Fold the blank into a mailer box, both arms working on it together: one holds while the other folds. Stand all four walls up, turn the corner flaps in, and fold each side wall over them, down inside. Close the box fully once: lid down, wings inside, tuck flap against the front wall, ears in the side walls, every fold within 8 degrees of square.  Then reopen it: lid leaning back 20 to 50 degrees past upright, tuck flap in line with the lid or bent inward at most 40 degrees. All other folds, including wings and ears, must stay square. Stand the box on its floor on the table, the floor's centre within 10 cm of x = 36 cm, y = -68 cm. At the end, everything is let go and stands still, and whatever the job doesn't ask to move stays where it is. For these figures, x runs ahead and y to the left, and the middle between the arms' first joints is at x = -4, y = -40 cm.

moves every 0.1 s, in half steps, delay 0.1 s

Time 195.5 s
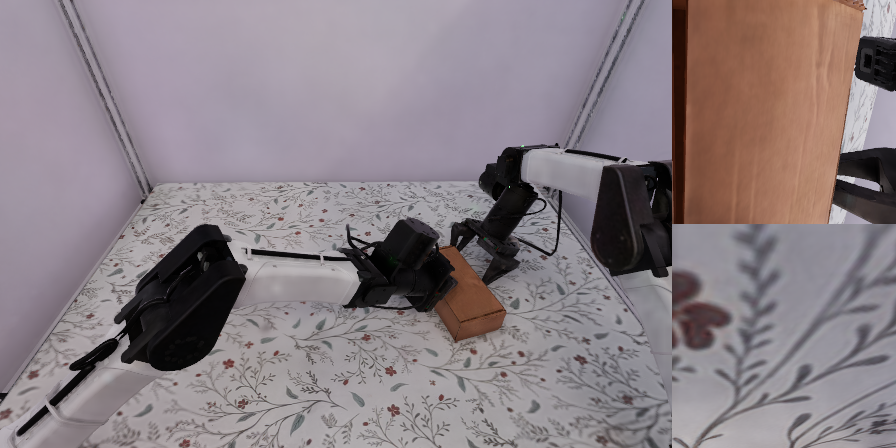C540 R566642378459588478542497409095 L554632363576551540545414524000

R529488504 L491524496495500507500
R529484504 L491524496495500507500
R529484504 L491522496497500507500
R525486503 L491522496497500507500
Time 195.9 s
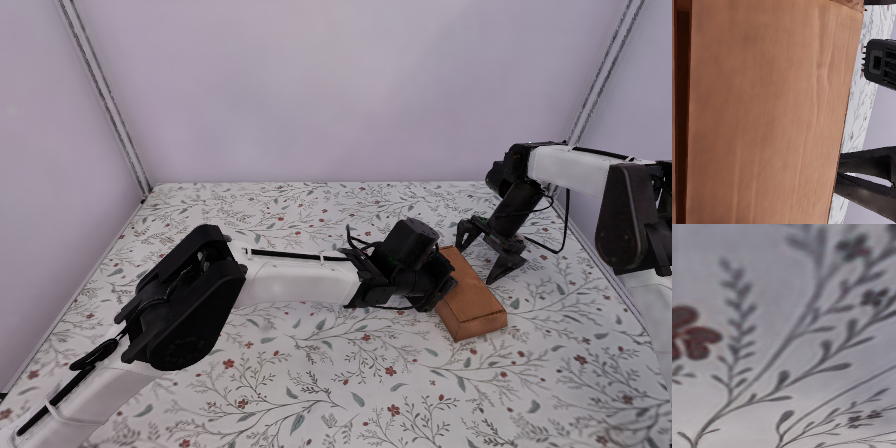C540 R569640379458588478541497409095 L554632363577550540545414524000

R523488503 L491522496497500507500
R521488504 L491520498497500507500
R522486506 L491520496497500507500
R517494505 L491522496497500507500
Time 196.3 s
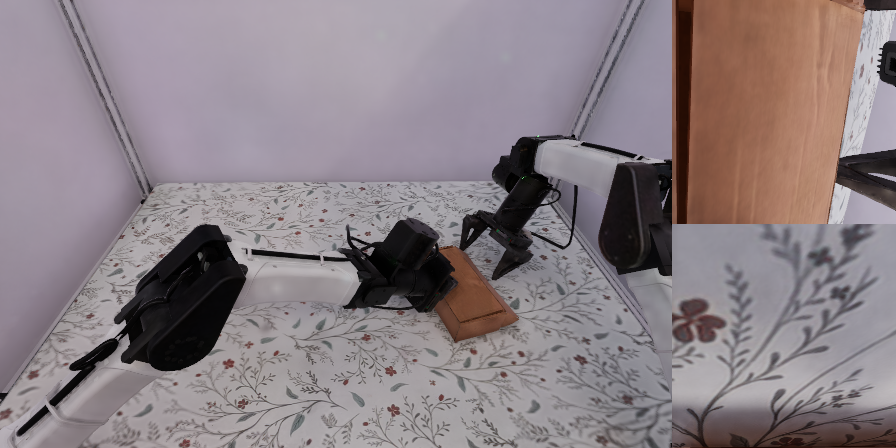C540 R571637379458588478541497409095 L554632363577550540544414524000

R513504505 L493522495497500507500
R509516506 L491520496497500507500
R510520510 L491522498497500507500
R509520513 L491520498497500507500
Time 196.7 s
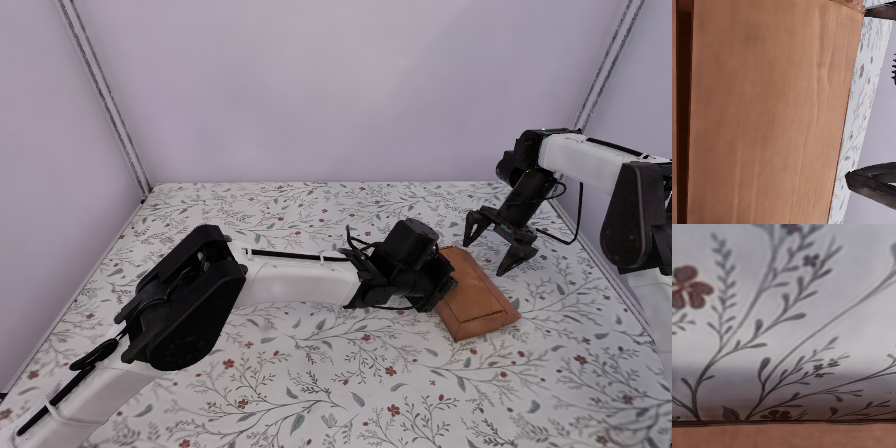C540 R572635378458588477542496409095 L554632363577550540544414524000

R509522514 L491520498497500507500
R508524511 L493520495497500507500
R507526505 L493520495497500507500
R504520501 L493520495497500507500
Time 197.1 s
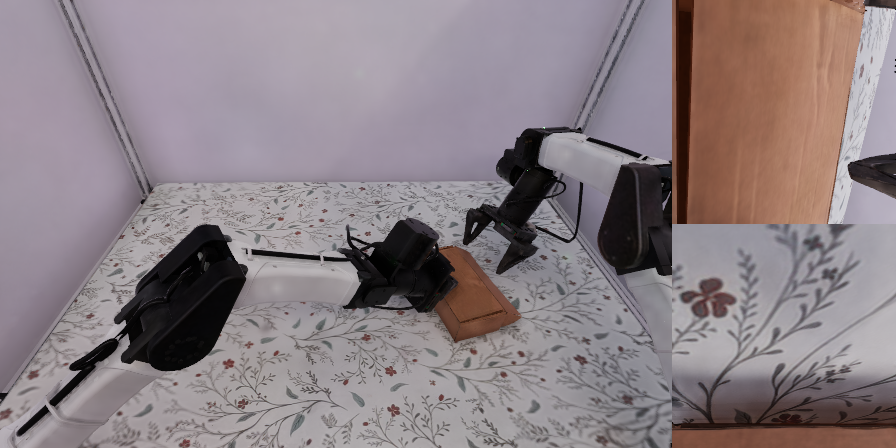C540 R573636380459588477541495409095 L554632363577550540544414524000

R500508502 L491520498497500507500
R499498504 L491520498497500507500
R499494504 L491520498497500507500
R499494504 L493522495497500507500
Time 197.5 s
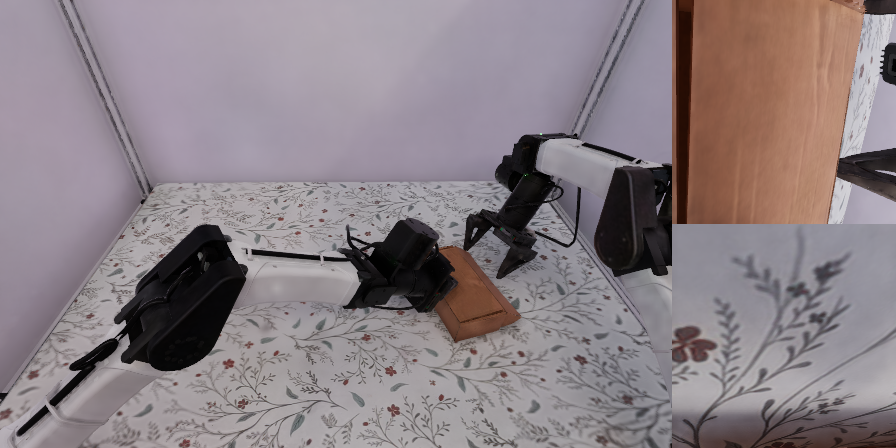C540 R573638380459588476541494409095 L554632363577550540544413523000

R499494504 L491522496497500507500
R499494504 L491520496497500507500
R499494504 L491520498497500507500
R498494502 L491522496497500507500
R498494502 L491522496497500507500
R498496502 L493520495497500507500
R498494500 L491522496497500507500
R498494500 L491522496497500507500
R500496500 L491520498497500507500
R500496500 L491520496497500507500
R498496500 L491522496495500507500
R500496500 L491520496497500507500
R500496500 L491520496497500507500
R500496500 L493520495497500507500
R504490507502500502500 L491522496497500507500
R507484515 L491520496497500507500
R511482516514494509500 L491520498497500507500
R514490507522488516500 L491520496495500507500
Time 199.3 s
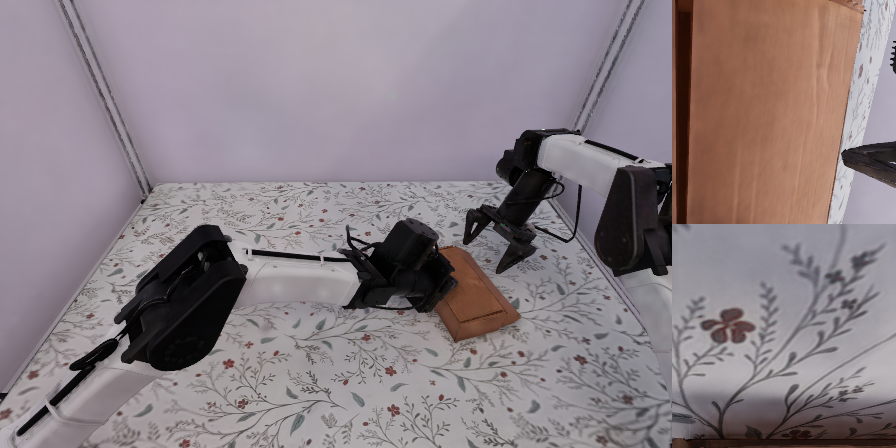C540 R573635383459589481542500409095 L554632363577550540544413523000

R516508491523482522500 L491522496495500507500
R511492504536480527500 L493520495495500507500
R504474520547478531500 L491520496495500507500
R501470524552478534500 L493520495497500507500
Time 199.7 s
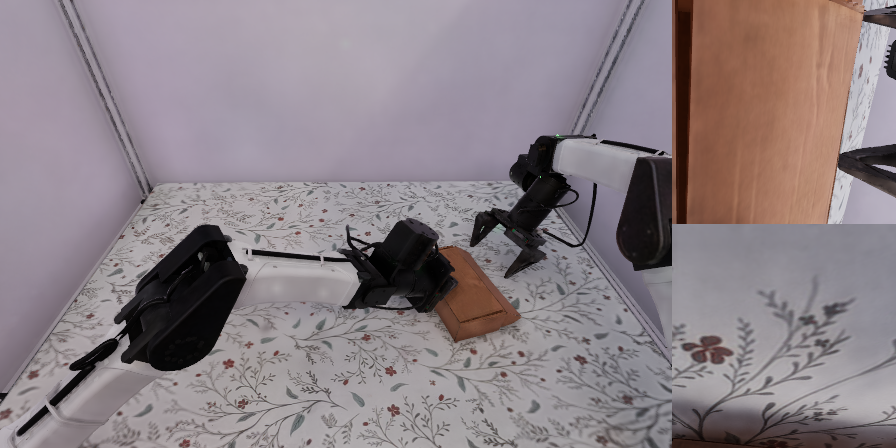C540 R577636380452587486548512413095 L554632363577550540544413523000

R499474523552476534500 L491520496497500507500
R500480518550476535500 L493520495495500507500
R499482516548476533500 L491520496495500507500
R499480515550476535500 L491520496497500507500
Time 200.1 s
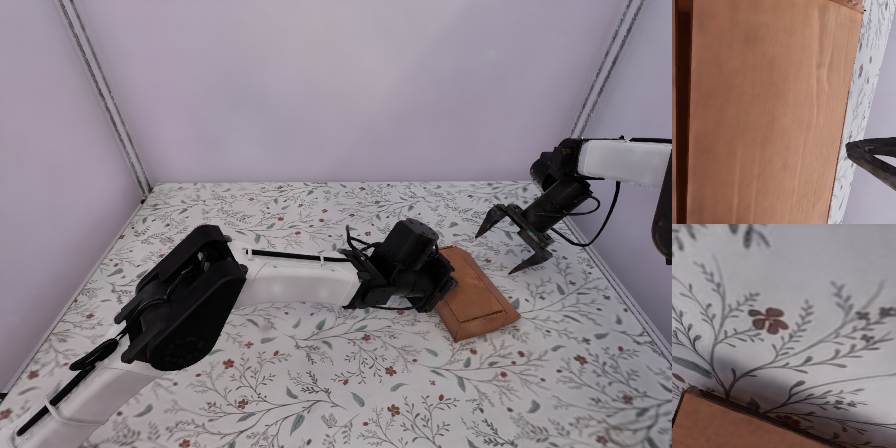C540 R579633381442581498553536423095 L554632363577550540544413523000

R498476511550476535500 L491520496495500507500
R497474507550476535500 L491520496495500507500
R493474504552476534500 L491520496495500507500
R487476498552474534500 L493520495497500507500
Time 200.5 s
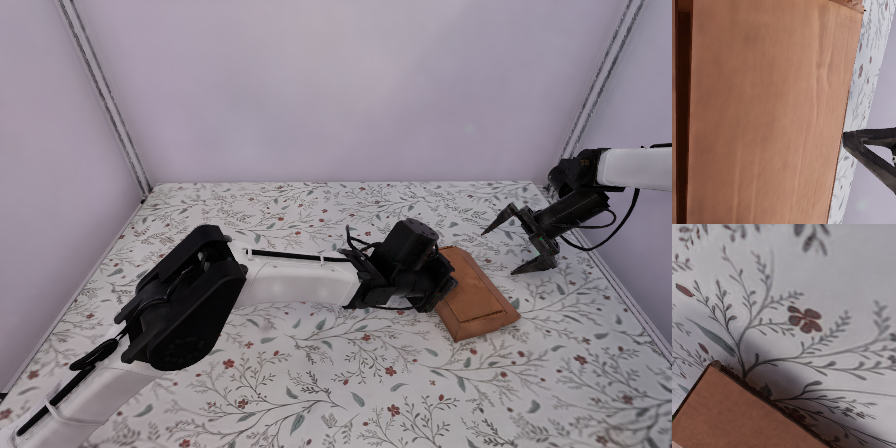C540 R580632381432573506554556437095 L554632363577550540544413523000

R483480495552474536500 L493522495495500507500
R481480496552474536500 L493522495495500507500
R480482494552476536500 L491520496497500507500
R480480494552476536500 L493520495497500507500
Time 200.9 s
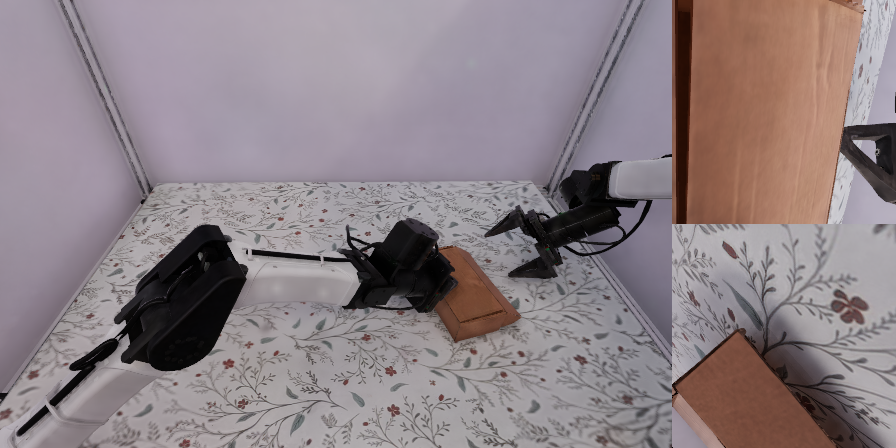C540 R579632378422561511551574456095 L554632363577550540544413523000

R480476492555476538500 L493520495495500507500
R480472494557476539500 L491520496495500507500
R482476493557476539500 L491520496497500507500
R484480493557476539500 L491520496497500507500
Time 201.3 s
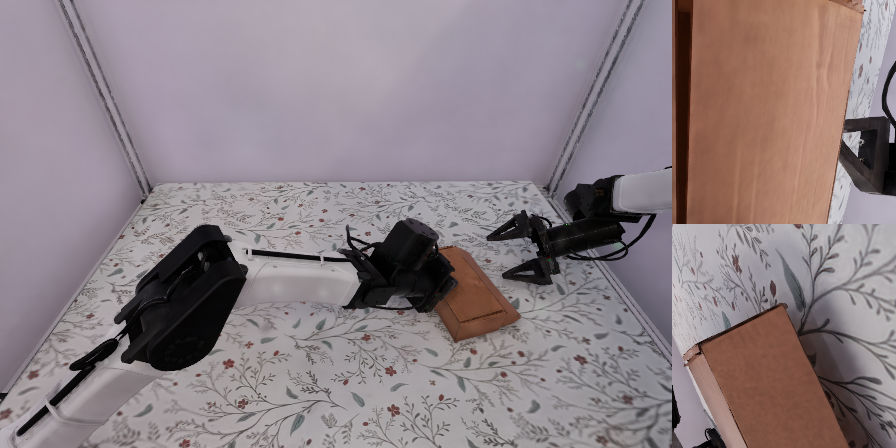C540 R578631377413547514544587479095 L554632363577550540544413523000

R481496498541484530500 L493522495495500507500
R477514497523492522500 L491522496495500507500
R477530497506498517500 L491520496495500507500
R477534497499500515500 L491520496495500507500
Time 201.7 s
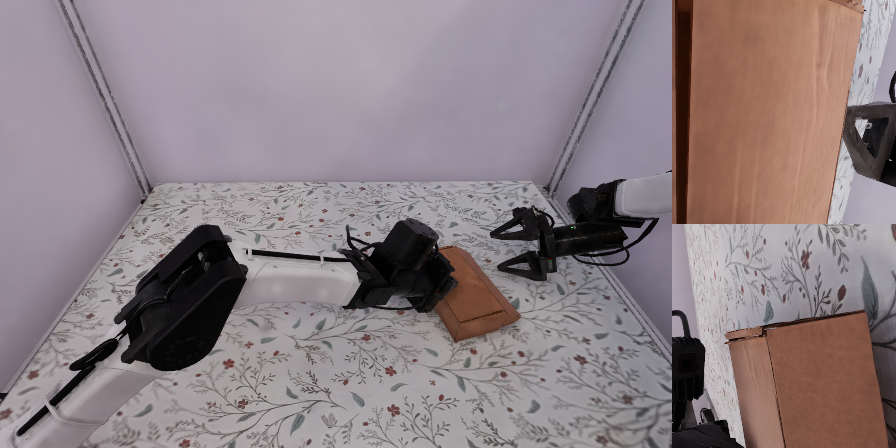C540 R577629377409539516539592497095 L554632363577550540544413523000

R482524502497500513500 L493522495495500507500
R476522495495498513500 L493522495495500507500
R471522490493498514500 L493520495495500507500
R468524484491496514500 L491520496495500507500
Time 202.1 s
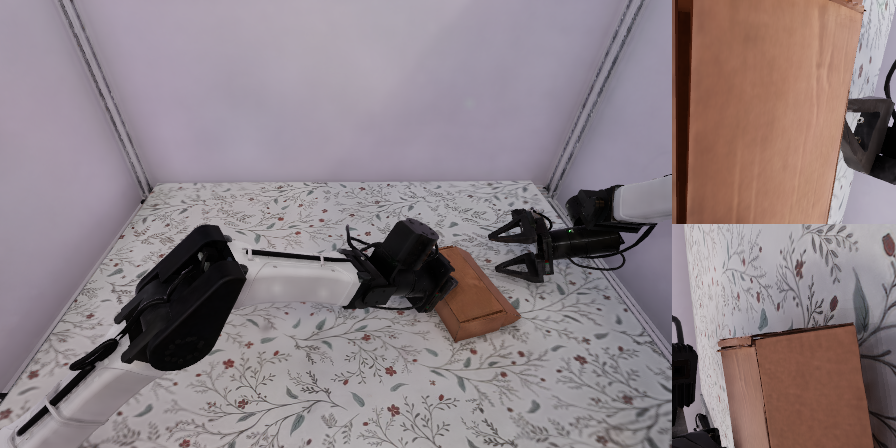C540 R576630378409538518539592499095 L554632363577550540544413523000

R470524482488496513500 L493520495497500507500
R475516487490498512500 L493520495497500507500
R482516490492498512500 L493520495495500507500
R483514489492498512500 L491520498495500507500
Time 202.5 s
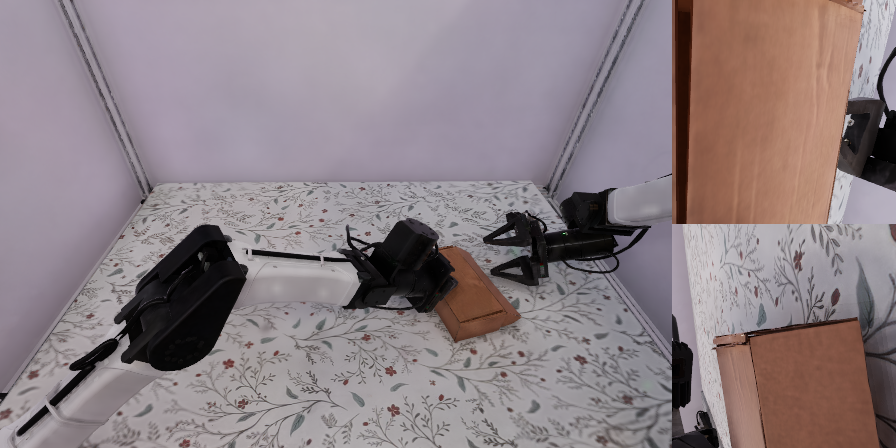C540 R574631377409538516538592497095 L554632363577550540544413523000

R486512491494498511500 L491520496495500507500
R486512491494498511500 L493520495495500507500
R486512491494498511500 L493520495495500507500
R490512492494498509500 L493520495495500507500
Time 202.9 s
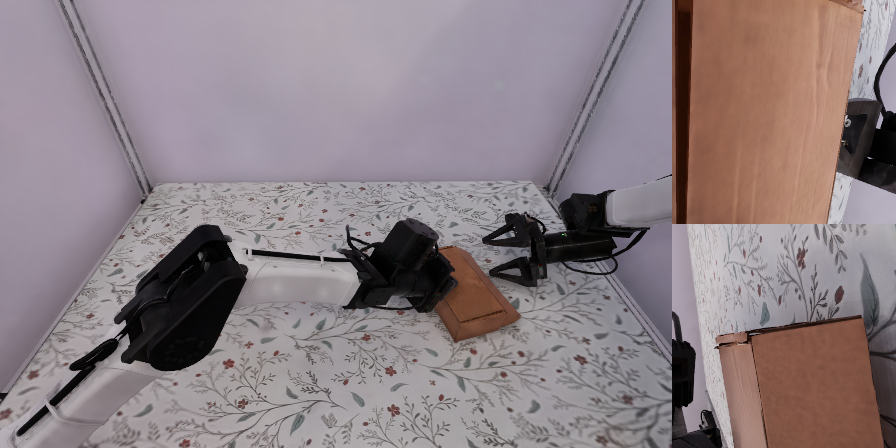C540 R573631376408536516536593497095 L554632363577550540544413523000

R495510495495500505500 L493520495495500507500
R498504498 L493520495495500507500
L491522496495500507500
R500496502 L491520496495500507500
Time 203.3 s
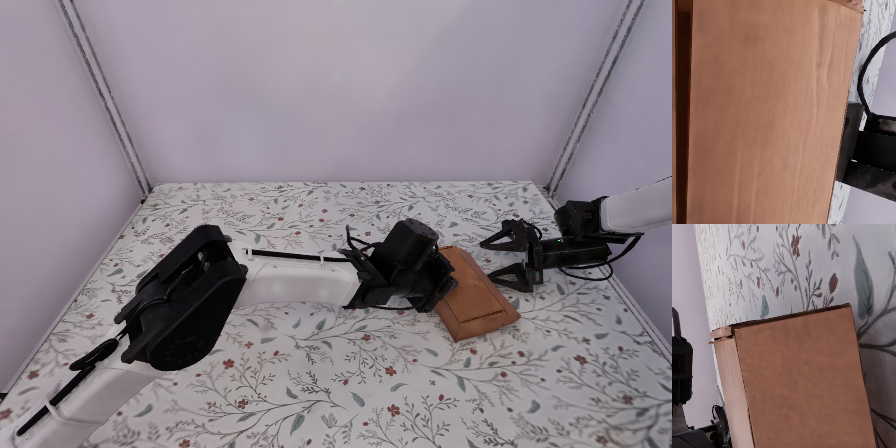C540 R572633375407534515533594494095 L554632363577550540544413523000

R500496502 L493520495495500507500
L493520495495500507500
L493520495495500507500
L493520495495500507500
L493520495495500507500
L493520495495500507500
L491520496495500507500
L493520495497500507500
L493520495495500507500
L493520495495500507500
L491520496495500507500
L491520496495500507500
L493520495495500507500
L493522495495500507500
R491496504 L493520495495500507500
R479496508504502499500 L493520495495500507500
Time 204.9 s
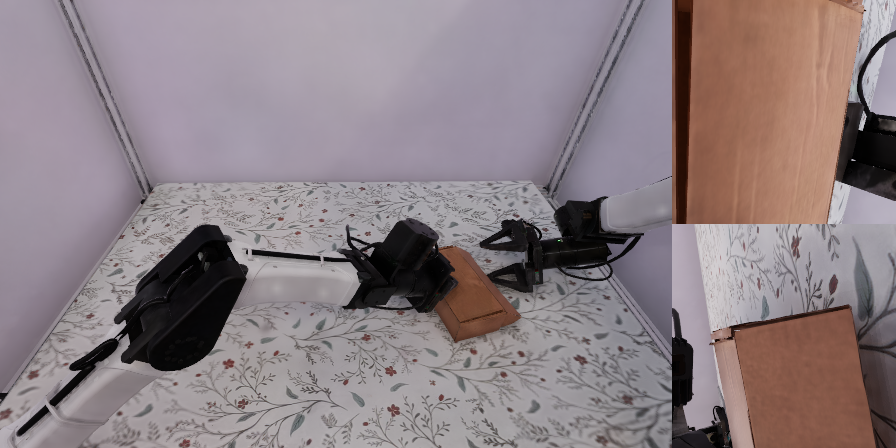C540 R572633376407534515533594494095 L554632363577550540544413523000

R472496504 L493520495497500507500
R469494498502500500500 L493520495495500507500
R480488500 L491520496495500507500
R490486500 L491520496495500507500
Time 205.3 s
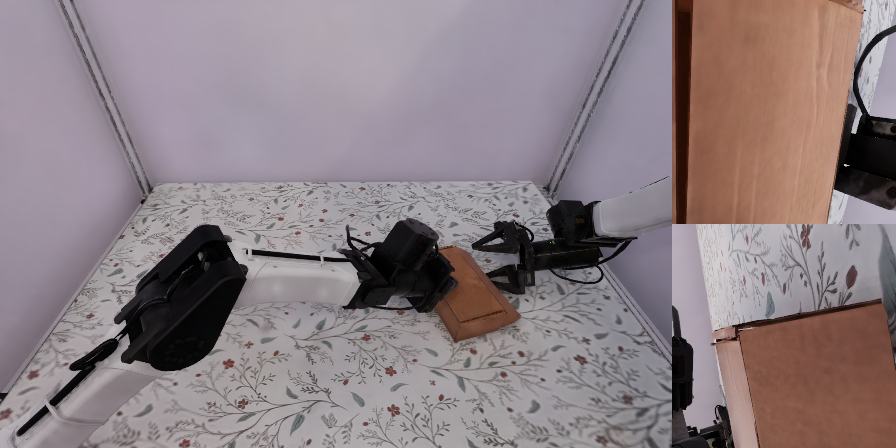C540 R567633375407533514533594494095 L554632363577550540544413523000

R502484500503500504500 L493520495495500507500
R510482500504500507500 L493520495495500507500
R513480503504500509500 L491522496495500507500
R515476503505500513500 L491520496495500507500
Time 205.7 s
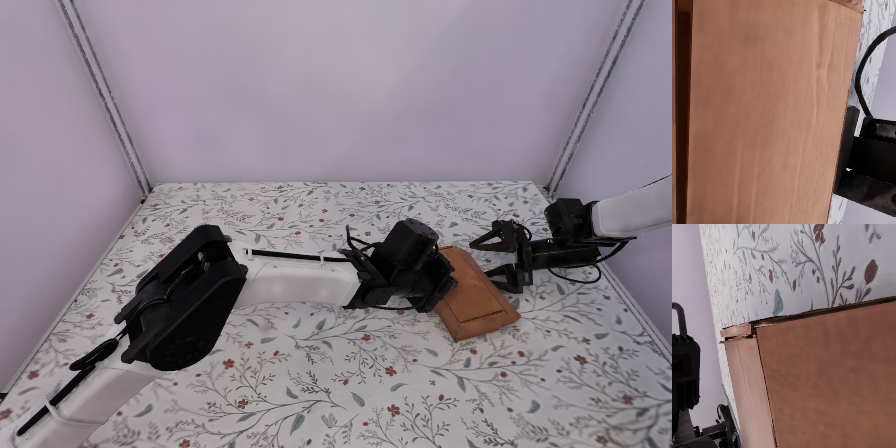C540 R566632374407533514532594494095 L554632363577550540544413523000

R515472505505500515500 L493520495495500507500
R518468507506500517500 L493520495495500507500
R518466507506500517500 L493520495495500507500
R518466507506500517500 L493520495495500507500
